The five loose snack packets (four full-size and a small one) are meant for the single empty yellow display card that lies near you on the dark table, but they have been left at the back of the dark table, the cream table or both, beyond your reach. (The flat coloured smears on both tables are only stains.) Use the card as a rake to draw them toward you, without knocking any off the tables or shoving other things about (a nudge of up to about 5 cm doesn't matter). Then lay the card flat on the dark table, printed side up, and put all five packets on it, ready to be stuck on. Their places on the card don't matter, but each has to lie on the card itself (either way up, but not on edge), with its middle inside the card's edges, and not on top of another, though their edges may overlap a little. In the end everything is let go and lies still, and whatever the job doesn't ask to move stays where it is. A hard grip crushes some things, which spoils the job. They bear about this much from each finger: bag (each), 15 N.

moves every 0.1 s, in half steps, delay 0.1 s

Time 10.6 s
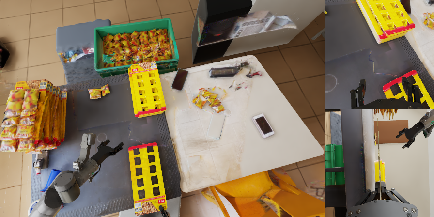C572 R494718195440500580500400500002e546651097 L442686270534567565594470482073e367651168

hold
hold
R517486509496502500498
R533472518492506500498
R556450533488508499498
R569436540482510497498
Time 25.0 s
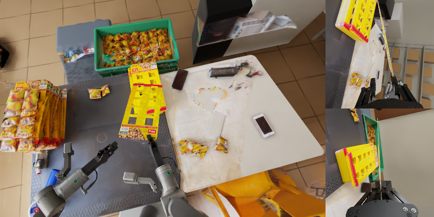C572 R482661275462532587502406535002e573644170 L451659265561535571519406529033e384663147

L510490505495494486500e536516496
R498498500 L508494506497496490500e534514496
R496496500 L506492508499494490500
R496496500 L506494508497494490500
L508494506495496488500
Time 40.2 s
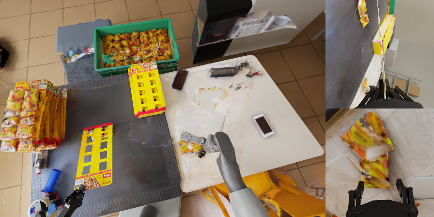C572 R551719265500600500534500594067e568625192 L416681223536532588492407537002e413636093

L541522476
L537522476504498498499e487470485
L544528467508498502499e477464481
L559538454506502502499
L540526470
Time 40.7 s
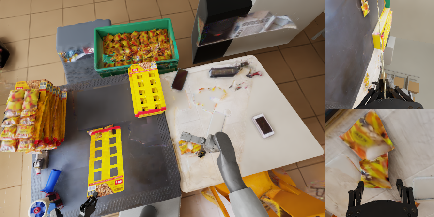C572 R551719265500600500534500594067e568625192 L428687216535526590494405530002e415629089

L534526470504498498499e476486493
L540532462508498502499e466486494
L553544449506502502499
L534530468
L528532468502498498499e472502504
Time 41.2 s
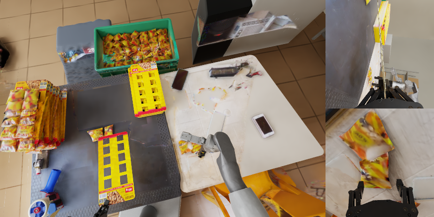C572 R551719265500600500534500594067e568625192 L438694207534520592495403523002e412626088

L532536460508498502499e462508506
L543546447506502502499
L528532466
L524532468504500500499e477518511
L528538460508498502499e473526516
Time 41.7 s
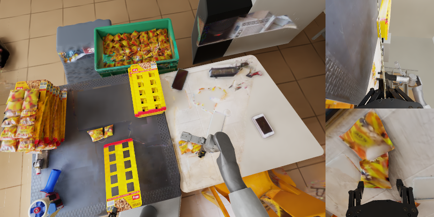C572 R551719265500600500534500594067e568625192 L445701198533516593496402518002e409627089

L537550448506502502499
L524534466
L519540475504500502499
L520552473512498503499e490554535
L522558471510498501499e486562541
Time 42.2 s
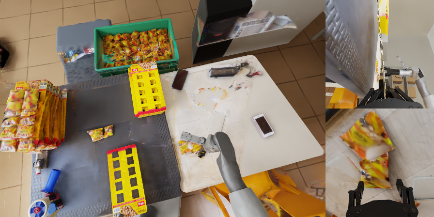C572 R551719265500600500534500594067e568625192 L451711188532509594497401511002e408634093

L523552481510504501499
L515548489510502503499
L506542500508500504499
L502534506506500502499e496542538
L498518508504500502515e488526527
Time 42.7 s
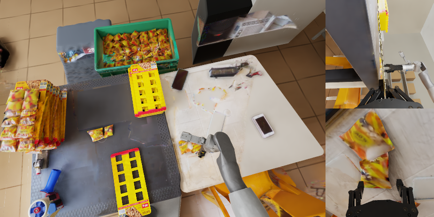C572 R551719265500600500534500594067e568625192 L454722184532501595499400502002e408647101

L506506502502502500515
L502502500500500500512
hold
hold
hold
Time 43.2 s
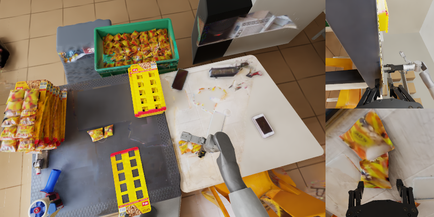C572 R551719265500600500534500594067e568625192 L454724185532500595500400500016e407649104

hold
L493500482
L488500463
L483502447
L481500445
L486502465498500500484e482496499
L493504486498500500484e484502505
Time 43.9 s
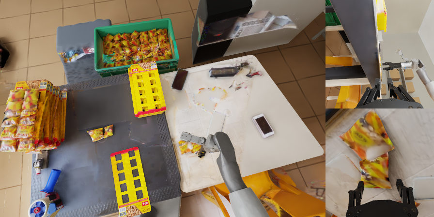C572 R551719265500600500534500594067e568625192 L451723176532500595500400500012e406647102

L504500496500502500494
hold
hold
hold
L499500512
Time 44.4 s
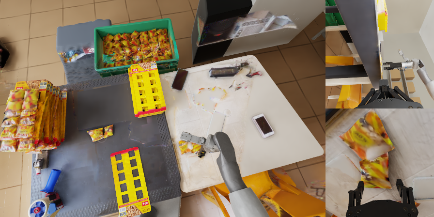C572 R551719265500600500534500594067e568625192 L451723175532500595500400500000e404647103

L500500526
L500498536
L500498540
L500498540
L500496538e483512517
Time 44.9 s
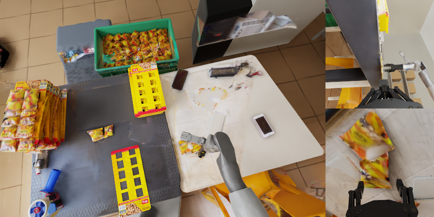C572 R551719265500600500534500594067e568625192 L451724181532501595500400501000e403648104

L499498522e485508513
L504496508
L499476490
L495454478
L495440480
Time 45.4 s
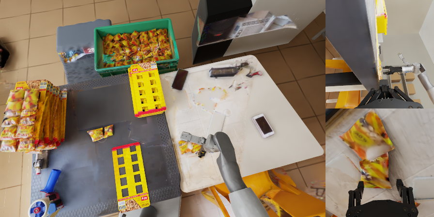C572 R551719265500600500534500594067e568625192 L451721184532500595500400500000e400647104

L498432492
L500456498
L502484498
hold
hold
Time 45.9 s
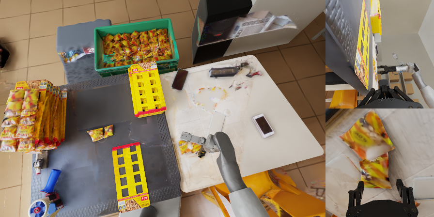C572 R551719265500600500534500594067e568625192 L450711183532500595500400500000e395639099

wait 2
L498494508500506506540
L497488516501512512540
L494476528501518520540
L490470539501522524540
L487466543502524526530
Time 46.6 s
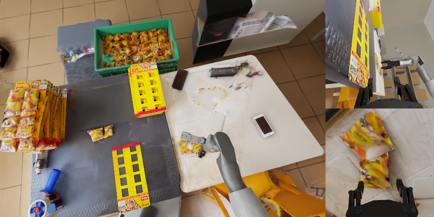C572 R551719265500600500534500594067e568625192 L450708186542505591511401501050e388636100

L489466543502526526516
L491464543502526526500
L491466543500526526500
L489468543502526526500
L489472545502526526500e448470535
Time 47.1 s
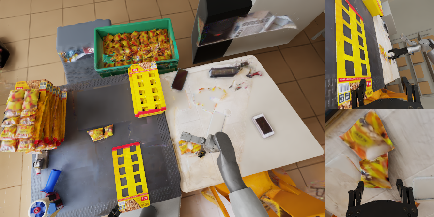C572 R551719265500600500534500594067e568625192 L448702197559518579535406496072e370628108

L487478547502526526500e452474539
L483480549502526528500
L481484549502526528500
L481486551502526526500
L479492553502526526500
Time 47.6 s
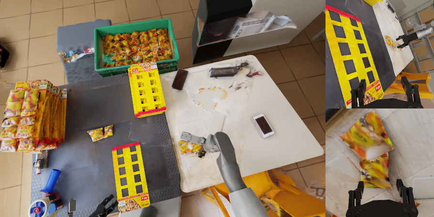C572 R551719265500600500534500594067e568625192 L443698208569535563555418486072e357622120

L477492557502526528500
L476496560502526528500
L474500562504526526500
L470506564502526528500e480500573
L466510566502526528500e485500577
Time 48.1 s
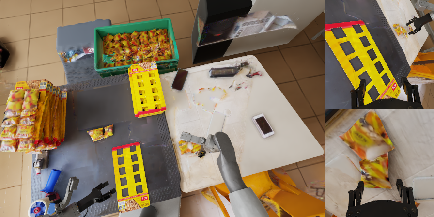C572 R551719265500600500534500594067e568625192 L438699221572553545568433471072e348618139

L466506570504524526500
L466508566502524528500
L468508566502526528500
L466508568502526528500
L468506572502524526500
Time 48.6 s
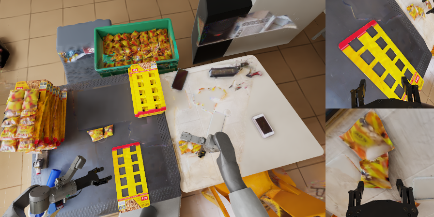C572 R551719265500600500534500594067e568625192 L429703235565571528574451454072e347620158

L472502574503524524500
L474502572503524524500
L474502570501522524500
L474502568499522524500
L474504568502524526500
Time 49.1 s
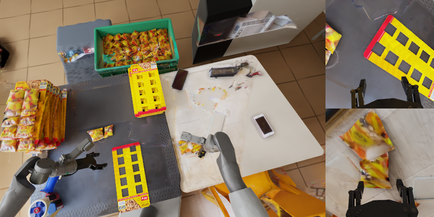C572 R551719265500600500534500594067e568625192 L420706250550585514571469436072e353629173

L474504568502524526500
L474504566500524526500
L472506566500524526500
L474506564500524526500
L474510564500524526500
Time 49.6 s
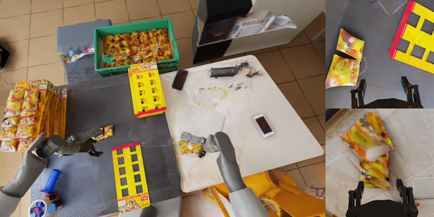C572 R551719265500600500534500594067e568625192 L411710265529596505560486421072e362628193

L476512560499522524500
L484506537501514514500
L488508529501512512500
L484514529499512514500
L490512527499510512500e530484534
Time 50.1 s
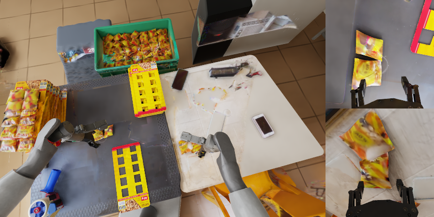C572 R551719265500600500534500594067e568625192 L406713276513599501547495412072e371625205

L489508523501508510500e524482527
L489504519500506508500
L493504514500506506500
L495506512500506506500
L497506512500504506500
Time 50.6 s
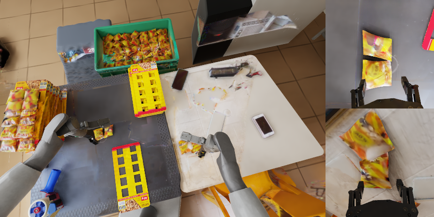C572 R551719265500600500534500594067e568625192 L403715281505600500541498409072e376622211

L497506510500504506500
L497504510498504504500
L497504510498504504500e515488515
L498500508
L496498504
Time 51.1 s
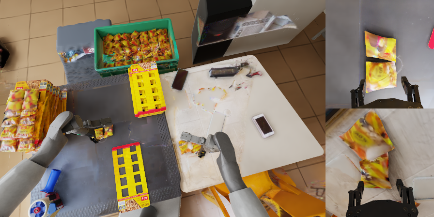C572 R551719265500600500534500594067e568625192 L402717283501600500538499407072e380622213

hold
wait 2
R500500500502500504500
R500500500503500510500
R502504498505498520500
R502506500510498525500
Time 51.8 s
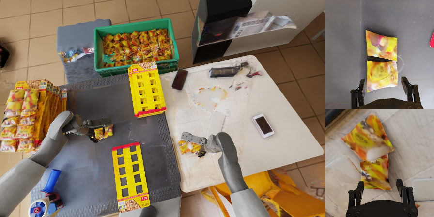C572 R550719265494600501532501595067e569625191 L402717283500600500537500407072e380621214

R504506498510498527500
R502504498510498529500
R504504498507500524500
R508506498505500516500e509498491
R502520498502500508500e496500502
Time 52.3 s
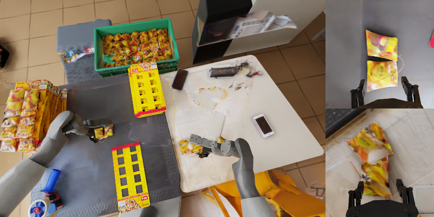C572 R550719265471595509530500595067e573628186 L402717283500600500538500407072e380621214

R510534499
R500534500
R498530496
R500518498500500500495
R498508498500500500495
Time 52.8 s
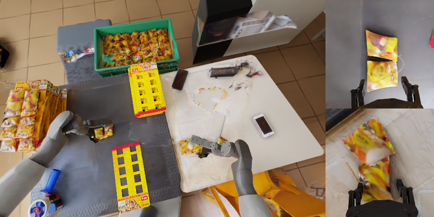C572 R551726265470595509530500595067e571629187 L402717283500600500537500407072e380621214

R498502500500500500493
R498502498500500500493
R500502498500500500493
R500500500500498502493
R500500500500500500493
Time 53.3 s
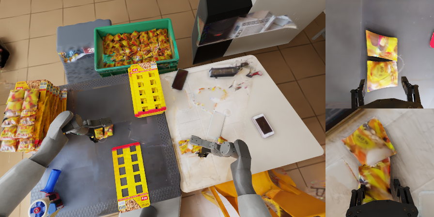C572 R550726265470595509530500595055e570630187 L402717283500600500537500407072e380621214

R500500500500500500493
R498500500500498500493
R504500500500500500493
R500500500500500500495
R500500500500500500495
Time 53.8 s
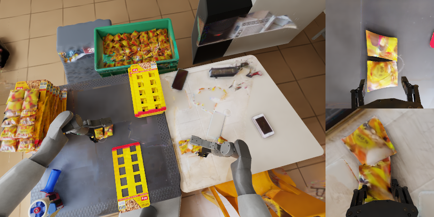C572 R550726265470595509530500596049e571629187 L402717283500600500537500407072e380621214

R500482500500500500506
R500462500
R502448504
R500444506
R500466504
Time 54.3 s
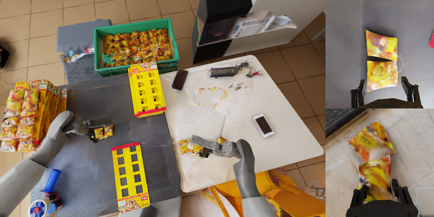C572 R550720265470595508530501595049e574627186 L402717283500600500537500407072e380621214

R500486504
hold
hold
hold
R477498489 L502506498500502500500
R455496477 L506512496500504500500
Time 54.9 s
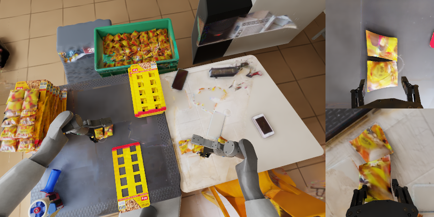C572 R550717265470595509530500595049e576626184 L402717283500600500537500407072e380621214

R438498466 L504520494
R436498464 L502526494
R434498462 L500528496
R456500475 L500520496
R454500475 L500516498
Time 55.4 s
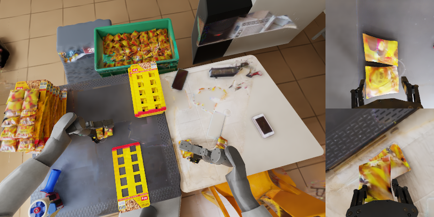C572 R535716257470595509530500595049e579627180 L403722283500600500536500407072e382623214

R446498469 L500516498
R432498462 L500518498
R456500475 L500512498
R454500475 L500506498500500500495
R444500469 L500502498500500498495
